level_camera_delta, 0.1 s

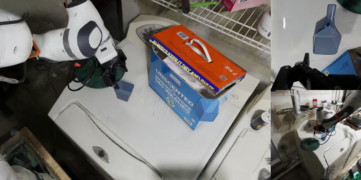R -55 685 480, 33 93 -15, 36 2 93, 88. Camera 801, 0 85 53, 100 0 0

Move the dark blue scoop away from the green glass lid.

R490507502501501498499
